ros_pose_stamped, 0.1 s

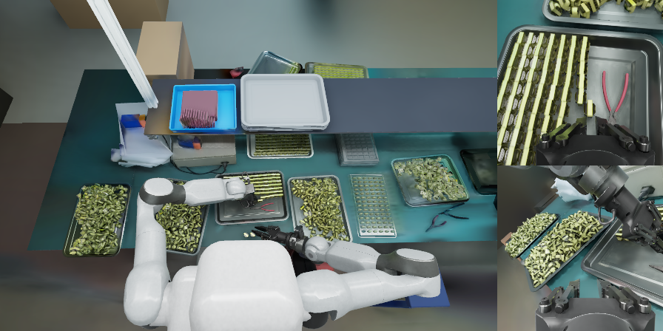R 260 -90 134, 34 81 -47, 65 -56 -51, 28. L 429 -110 23, 7 -42 -91, -99 -17 0, 15. Camera 67 -36 1339, 40 -2 -92, -2 -100 2
right_pose: {position: {x: 0.2599, y: -0.0903, z: 0.1337}, orientation: {x: -0.825, y: -0.236, z: -0.318, w: 0.402}}
right_gripper: {position: 0.0284}
left_pose: {position: {x: 0.4290, y: -0.1101, z: 0.0228}, orientation: {x: 0.747, y: -0.628, z: 0.165, w: 0.140}}
left_gripper: {position: 0.0147}

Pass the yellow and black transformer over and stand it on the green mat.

right_pose: {position: {x: 0.2598, y: -0.0903, z: 0.1336}, orientation: {x: -0.825, y: -0.236, z: -0.317, w: 0.403}}
right_gripper: {position: 0.0287}
left_pose: {position: {x: 0.4298, y: -0.1129, z: 0.0218}, orientation: {x: 0.747, y: -0.628, z: 0.165, w: 0.139}}
left_gripper: {position: 0.0152}
